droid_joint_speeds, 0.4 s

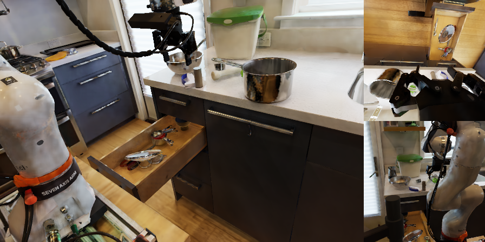R joints 0 -22 -8 -143 2 130 -12, 453 -51 156, 14 6 -99, -5 100 5, 88. Camera -73 -554 366, 61 61 -51, 64 -75 -14

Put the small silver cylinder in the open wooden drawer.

[0.00, 0.52, 0.15, 0.50, -0.03, -0.08, 0.80, 0.00]
